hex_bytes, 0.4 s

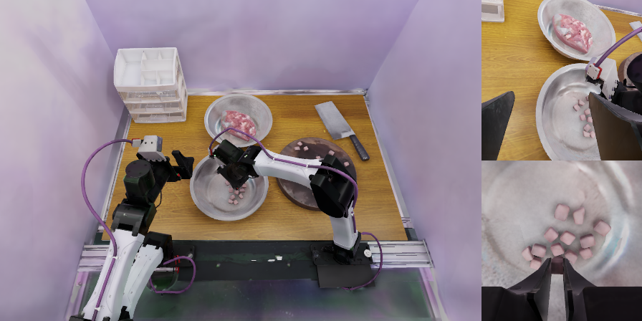R -23 899 414, -31 92 24, 66 2 75, 12. L -195 717 417, 24 25 94, 94 -30 -16, 86. Camera 965, 0 87 50, 100 0 0

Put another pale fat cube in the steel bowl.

7D37A688E80681D80AFFF800800800800800800000
